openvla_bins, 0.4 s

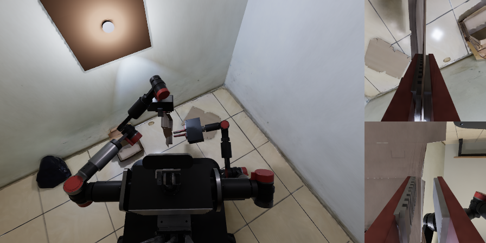R -39 76 1143, -98 20 10, 13 87 -47, 14. L -114 -40 1094, 1 47 88, -100 1 0, 1. Camera 1490, 0 -48 -88

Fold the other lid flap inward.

130 129 131 129 130 129 173 128 126 127 130 125 121 0
